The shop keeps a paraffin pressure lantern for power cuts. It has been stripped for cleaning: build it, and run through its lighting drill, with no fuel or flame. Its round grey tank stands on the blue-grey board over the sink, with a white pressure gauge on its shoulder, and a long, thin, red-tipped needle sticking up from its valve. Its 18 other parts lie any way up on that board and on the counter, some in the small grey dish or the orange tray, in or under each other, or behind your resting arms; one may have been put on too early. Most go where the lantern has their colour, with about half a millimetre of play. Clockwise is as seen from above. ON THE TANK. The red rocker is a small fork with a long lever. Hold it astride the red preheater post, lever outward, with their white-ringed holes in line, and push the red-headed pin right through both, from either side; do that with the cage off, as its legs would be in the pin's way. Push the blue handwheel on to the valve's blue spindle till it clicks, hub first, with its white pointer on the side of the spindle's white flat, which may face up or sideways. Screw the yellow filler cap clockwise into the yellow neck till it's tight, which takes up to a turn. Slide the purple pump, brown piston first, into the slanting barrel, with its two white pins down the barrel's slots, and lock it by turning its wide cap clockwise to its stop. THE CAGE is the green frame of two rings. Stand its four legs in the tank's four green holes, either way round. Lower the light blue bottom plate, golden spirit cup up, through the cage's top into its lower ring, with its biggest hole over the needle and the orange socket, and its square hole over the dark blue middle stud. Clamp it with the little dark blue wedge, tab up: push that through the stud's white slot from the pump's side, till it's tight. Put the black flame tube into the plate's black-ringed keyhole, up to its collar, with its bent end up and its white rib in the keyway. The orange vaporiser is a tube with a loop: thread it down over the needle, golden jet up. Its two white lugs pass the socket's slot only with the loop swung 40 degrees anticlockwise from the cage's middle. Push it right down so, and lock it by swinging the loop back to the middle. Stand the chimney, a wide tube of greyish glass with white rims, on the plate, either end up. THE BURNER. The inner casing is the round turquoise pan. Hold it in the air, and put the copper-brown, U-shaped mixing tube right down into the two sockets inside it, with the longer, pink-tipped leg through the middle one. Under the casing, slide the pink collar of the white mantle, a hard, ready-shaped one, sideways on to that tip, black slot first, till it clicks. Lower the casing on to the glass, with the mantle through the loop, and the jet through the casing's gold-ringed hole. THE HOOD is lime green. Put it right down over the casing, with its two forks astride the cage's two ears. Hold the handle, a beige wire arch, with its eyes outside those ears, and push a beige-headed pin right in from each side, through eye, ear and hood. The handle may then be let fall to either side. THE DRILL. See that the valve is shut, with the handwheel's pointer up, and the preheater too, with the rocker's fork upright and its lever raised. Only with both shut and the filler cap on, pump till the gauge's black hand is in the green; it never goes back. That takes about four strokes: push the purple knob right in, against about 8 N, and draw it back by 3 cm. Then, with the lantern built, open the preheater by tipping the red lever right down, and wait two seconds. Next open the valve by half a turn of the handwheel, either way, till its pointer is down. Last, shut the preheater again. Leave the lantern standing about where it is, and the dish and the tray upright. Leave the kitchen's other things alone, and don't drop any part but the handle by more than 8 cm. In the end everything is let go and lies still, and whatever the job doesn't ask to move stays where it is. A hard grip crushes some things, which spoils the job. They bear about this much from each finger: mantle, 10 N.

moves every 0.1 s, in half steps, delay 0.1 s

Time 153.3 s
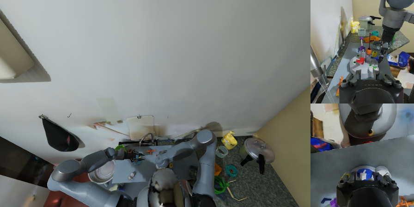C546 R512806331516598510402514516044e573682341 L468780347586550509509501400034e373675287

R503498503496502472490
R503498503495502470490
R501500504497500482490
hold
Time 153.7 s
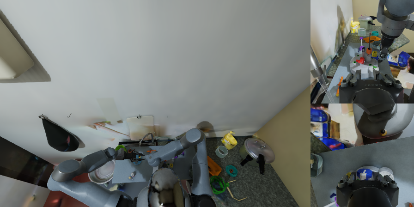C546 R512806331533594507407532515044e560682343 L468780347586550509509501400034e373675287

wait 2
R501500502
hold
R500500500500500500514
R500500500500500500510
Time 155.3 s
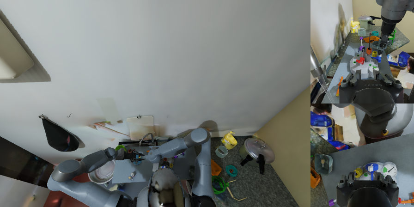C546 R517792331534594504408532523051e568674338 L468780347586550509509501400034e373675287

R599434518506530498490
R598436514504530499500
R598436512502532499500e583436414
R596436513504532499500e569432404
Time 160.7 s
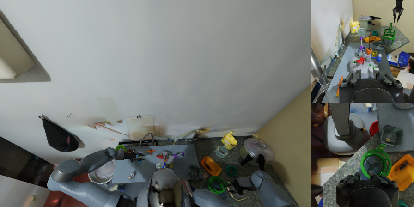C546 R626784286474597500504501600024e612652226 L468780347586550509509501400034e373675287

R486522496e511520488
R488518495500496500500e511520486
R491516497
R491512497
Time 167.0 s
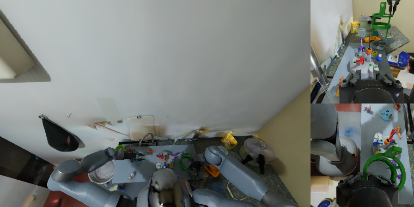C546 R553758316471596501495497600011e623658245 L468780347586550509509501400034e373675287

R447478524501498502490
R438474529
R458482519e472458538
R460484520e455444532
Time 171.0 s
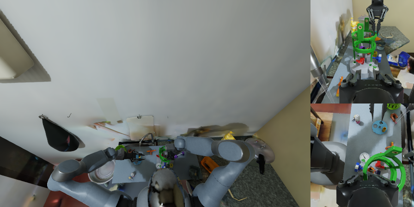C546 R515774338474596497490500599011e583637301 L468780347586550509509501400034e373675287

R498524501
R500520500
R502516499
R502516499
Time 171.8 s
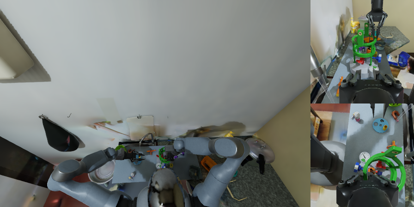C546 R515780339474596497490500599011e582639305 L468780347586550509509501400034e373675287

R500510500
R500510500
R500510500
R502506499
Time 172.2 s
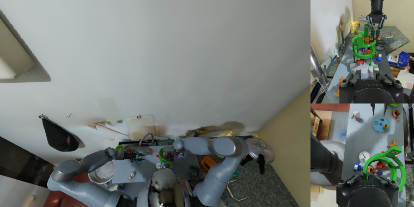C546 R515782339474596497490500600011e582640306 L468780347586550509509501400034e373676286

R502504499
R500504500
R500504500
R502504499
R502504499
R500504500
R500504500
R501504498
R501504498
R502504499
R502504499
R502504499
R502504499 L479500506501492498500
R501504498 L457498511504482493500
R501504498 L438498517508476491500
R500504500 L432496518510474491500e458552402
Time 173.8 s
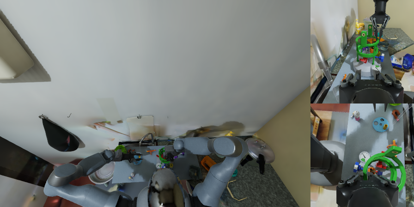C546 R515782339474596497490500599011e582640307 L462780348587547517518502402034e370678280

R502504499 L450496513507480494500e468546422
R502504499 L452504514506480492500
R502504499 L441510520510476491500
R501504498 L450516513506480492500
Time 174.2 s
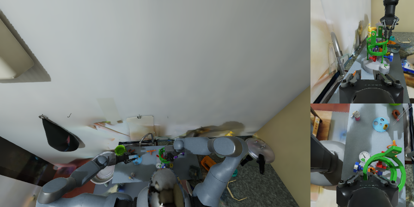C546 R515782339474596497490500599011e582640307 L450780351585540533534506406034e364687266

R501504498 L464530513503484495500e486558460
R502504499 L467548516504484493500e483594449
R502504499 L469556514503482491500
R502504499 L476564511502486491500
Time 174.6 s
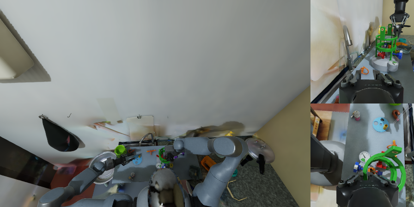C546 R515782339474596497490500599011e582640307 L443788354583534544545506411034e361701256

R501504498 L488570508500492492500e514666416
R501504498 L487568512500490492500
R502504499 L487560519503490495500
R502504499 L491562513500492494500
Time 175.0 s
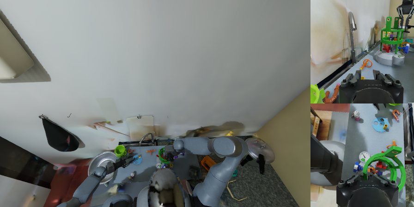C546 R515782339474596497490500599011e582640307 L441802355581530550551504414034e364728244

R501504498 L492558509498494494500
R501504498 L490540509
R502504499 L497530511501496498500
R502504499 L506526513
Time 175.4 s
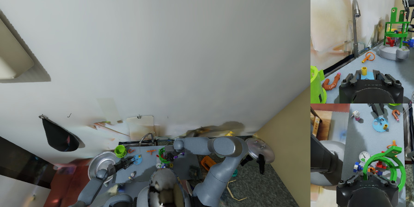C546 R515782339474596497490500599011e582640307 L440812356580527553555502416034e368741242

R501504498 L507526510
R501504498 L503518510499498498500
R502504499 L502514508
R502504499 L504514505
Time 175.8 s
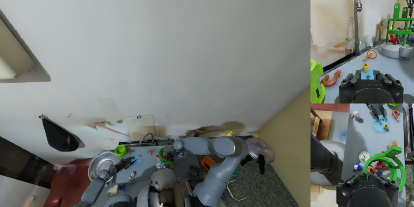C546 R515782339474596497490500599011e582640307 L441817358580526554556500417034e371747242

R501504498 L502510506
R501504498 L502510506
R502504499 L504510505502498499500
R502504499 L504510505
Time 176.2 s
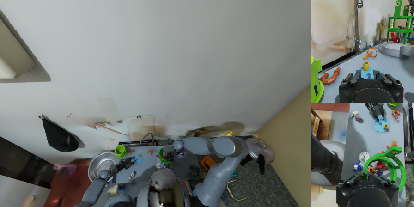C546 R515782339474596497490500599011e582640307 L442819359580526555556501417034e372750243

R501504498 L501508504
R501504498
R502504499
R502504499
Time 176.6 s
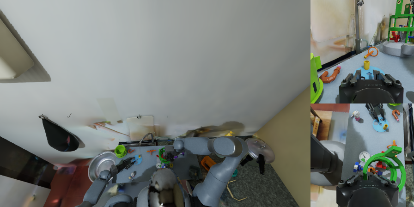C546 R515782339474596497490500599011e582640307 L442821359579525555557501418034e373751243

R501504498
R501504498
R502504499
R502504499
R501504498
R501504498
R502504499
R502504499
R501504498
R501504498
R502504499 L515504508
R502504499 L526508517
R501504498 L527506519
R501504498 L519504515
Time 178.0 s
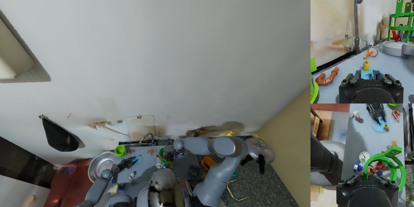C546 R515782339474596497490500599011e582640307 L446822361580525555556501417034e374754244

R502504499 L514506512
R502504499 L514504511
R501504498 L507502508
R501504498 L504502507
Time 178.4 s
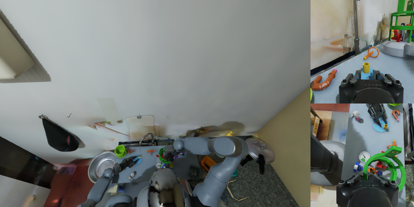C546 R515782339474596497490500599011e582640307 L449822363580525555557501418034e376757245

R502504499 L506504507
R502504499 L509504508
R501504498 L509504508
R501504498 L507502508
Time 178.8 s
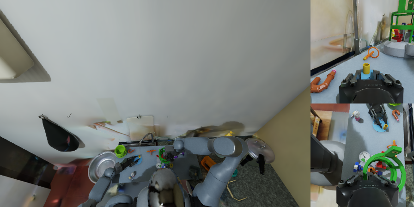C546 R515782339474596497490500599011e582640307 L450823364580525555557501417034e377758246

R502504499 L502502506498500499474
R502504499 L499500502498500499474
R501504498 L498500501500498500483
R501504498 L500500500500498500489
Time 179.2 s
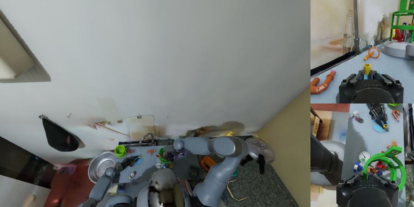C546 R515782339474596497490500599011e582640307 L451823365580525555557500418020e377759247

R502504499 L501500498500500500489
R502504499 L499502496500500500489
R501504498
R501504498
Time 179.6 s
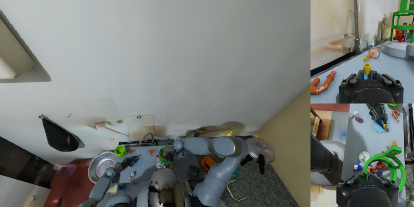C546 R515782339474596497490500599011e582640307 L451823365580525555557500418020e377759247

R502504499
R502504499
R501504498
R501504498
R502504499
R502504499
R501504498
R501504498
R502504499
R502504499
R501504498
R499502498
R499500498
R499500498500500500514
R499500498500500500507
R499500498500500500505
hold
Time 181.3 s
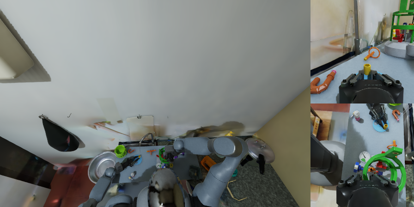C546 R515782339474596497490500599018e582639306 L451823365580525555557501418020e377758246

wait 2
R507480502 L502472499
R513458502 L501442498498502501490
R511440503498500501500 L505410482495508506490
R505434503492502502500 L508400464491514511490
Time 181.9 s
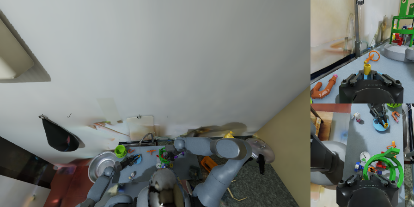C546 R516776338474596496489501599018e583638302 L450817364579528554556500417020e373752246

R489426503483504507516 L513392452489520514490
R477420501476506509516 L515392447489520514490
R471418502472506511511 L515394445488520514490
R470418503472506511500 L514400443488522514490
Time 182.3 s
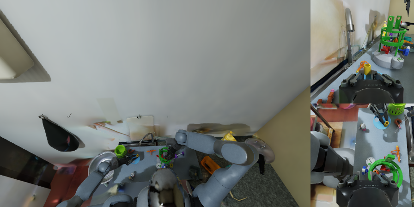C546 R513761335469593482491516598032e585635297 L449796356581540542547498412020e364722248

R471418502472506511500 L519402444486522515490
R471420500472506511500 L521410439482522518490
R473446500478504509500e481500514 L534422452486520515490
R476470497483504507500e479500515 L543436468487516512490
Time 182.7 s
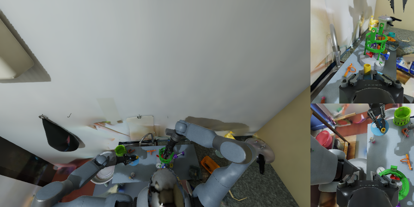C546 R507745334461585464493536593033e584636299 L452777345581553525535492407020e366679261

R478482490485504505500 L550442470486516508490e530436516
R490490495492502500500 L533460484495510504490e522458510
L539476484493510506490
L554474479486512508490
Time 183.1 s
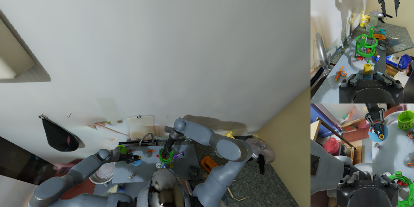C546 R503741332458580458493544590033e581636301 L460767340578561513527486405020e372666265

L568464477484514509490
L543480485491508505490
L543482485491510505490
L555476481485512507490
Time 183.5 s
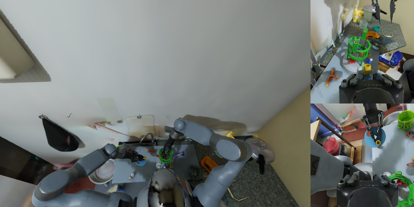C546 R504741332458580458493544590033e581636301 L471762337575566502521478405020e378659272

L567468480484514509490
L541482490491508505490
L539482490491510505490
L552476486485510507490
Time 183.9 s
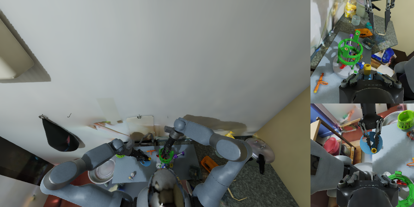C546 R504741332458580458493544590033e581636301 L480758334572569491515471405020e385653280

L561472486488512508490
L539482490492508507490
L534484494493508504490
L532484495491506505490
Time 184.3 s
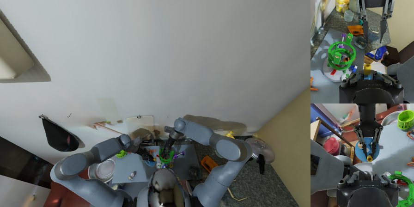C546 R504741332458580458493544590033e581636301 L490754331567571480510464407020e394648288

L530484495493506504490
L524486497494504502490
L520488496494504502490
L516490497
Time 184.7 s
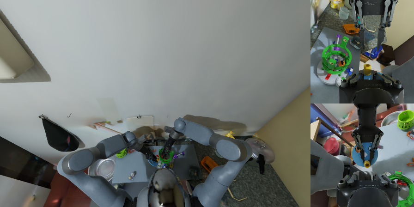C546 R504741332458580458493544590033e581636301 L496752330564572474508460409020e400645292

L515490500498502501490
L512492498
L510494499496502501490
L510494497
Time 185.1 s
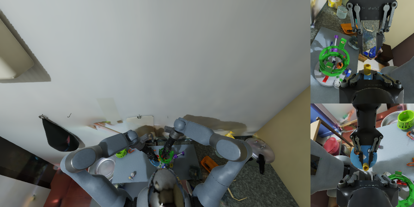C546 R504741332458580458493544590033e581636301 L498751329563572471507458409020e403644294

L510492499
L508492500498502501490
L506494500
L502496501
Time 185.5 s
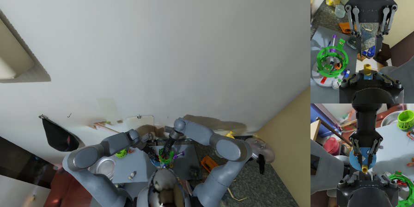C546 R504741332458580458493544590033e581636301 L500750329562572470506457410020e404644295

hold
hold
R492512494
R488522489498502501500
R490522486
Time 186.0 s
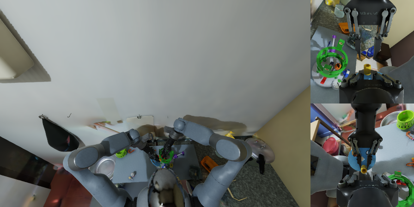C546 R503743332458581458494543590033e581636301 L500750329562572469506457410020e405644295

R493518490
R491514490
R491512490
R494506493
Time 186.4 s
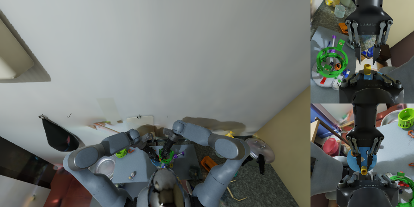C546 R501746330458580458494544590033e580637303 L500750329562572469506457410020e405644295

R494506495
R494508493
R493508492
R494508493
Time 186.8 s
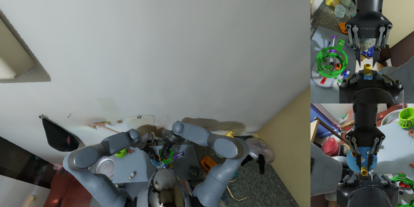C546 R500748329458580458494544589033e580637304 L500750329562572469506457410020e405644295

R494508495
R496504495499500502475
R497502497501500502475
R498500499501500502483
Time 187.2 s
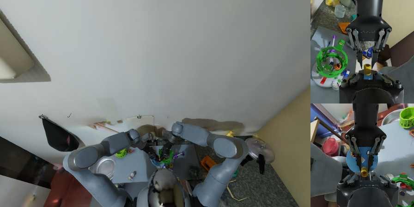C546 R500749329458580457494544589023e580637304 L500750329562572469506457410020e405644295

R499500498500500500489
R499500498500500500489
R499500498500500500489
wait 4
L502500501500500500514
L502500501500500500511
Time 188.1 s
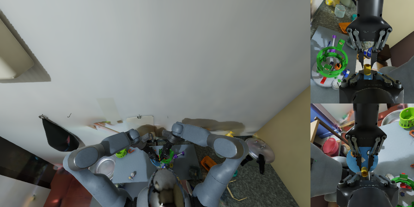C546 R500749329458580458494544589020e580637304 L500750329562572469506457410021e405644295

L501500502500500500508
hold
hold
hold
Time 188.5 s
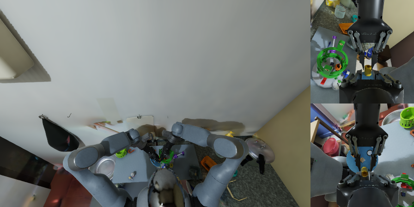C546 R500749328458580457494544589020e580637304 L500749329562572470506457410029e404644295

hold
L483484507
L467464514
L458448527503496497500
L457444530505496496500
L455444530508492491500
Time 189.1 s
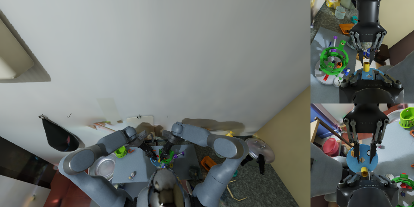C546 R500749328458580457494544589020e580637304 L494742331563571469505456410029e401643290

L457444532512486484500
L462452526510486484500
R507500508505494496490 L457458523511486482500
R512502517510488493490 L450460530516486478500
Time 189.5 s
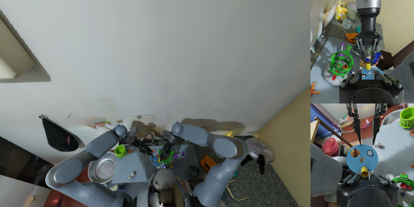C546 R500749329458580458494544590020e579637304 L485732337572566479509461408029e392646280

R507500515509492495490 L464472519512488484500
R510502518510490493490 L474512512514494490500
R518504524516484489490 L474548512517496488500
R513502523514484490490e496500501 L476552509512496490500
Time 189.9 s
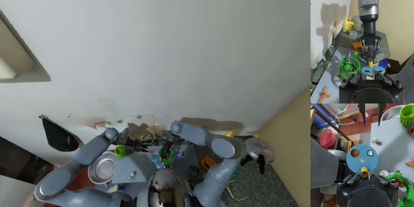C546 R503750332466586461489537592020e577636304 L477731342580560492512471405029e382654272

R515502521514486490490e501504504 L486556502508498493500
R515502523514486490490 L490564503511500495500
R515502523514486490490 L490572501509500495500
R514502525516484489490 L490572501511500495500
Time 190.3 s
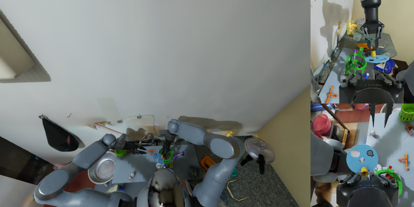C546 R506751337477592467481529594020e575635304 L474743344582556498512480403029e376662272

R516502525516484489490e499500502 L490572501511500495500
R515502523514484490490e504504505 L492572500509500495500
R513504523514486492490 L490570501509500495500
R515504523514484490490 L488572502509500495500
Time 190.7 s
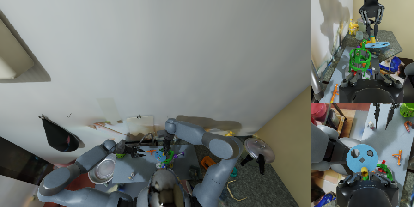C546 R510751343488596475473520594020e573635304 L471758345584554502510488401029e372669276

R516502520514484490490 L487570506511500497500
R515502523516484489490e501502504 L487570506511500497500
R516502525515484487490e508506506 L487570506511498495500
R512504519512486490490 L487570506509498495500
